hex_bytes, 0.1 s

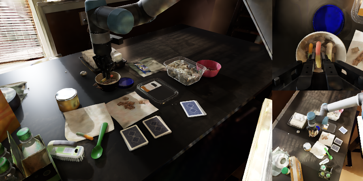R -144 397 684, 1 100 -1, 76 -1 -65, 11. Camera 473, -2 58 81, 100 3 0

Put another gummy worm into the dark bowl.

7D781E7A18038057F5C00
